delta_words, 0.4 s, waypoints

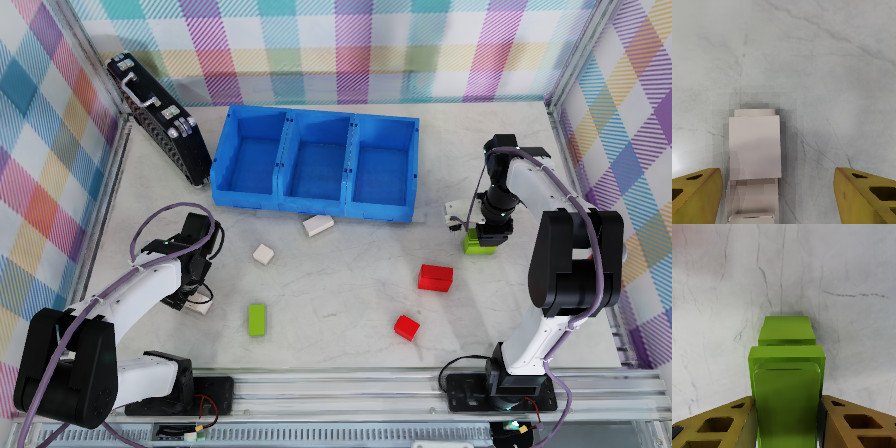R 294 879 479, -1 100 0, -3 0 100, 31. L -345 902 382, -41 88 25, 42 -6 90, 58. Camera 950, -2 87 50, 100 2 0

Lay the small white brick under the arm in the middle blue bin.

R close 31 L left 8 down 7 near 10 tipnear 2 ccw 1 tipleft 2 close 1
